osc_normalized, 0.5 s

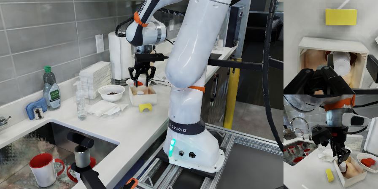R 323 -241 120, 2 2 -100, 67 75 3, 51. Camera -239 672 526, 48 -78 -39, -85 -52 0

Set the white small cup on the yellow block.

[0.088, -0.079, -0.023, -0.005, -0.001, -0.005, -0.16]
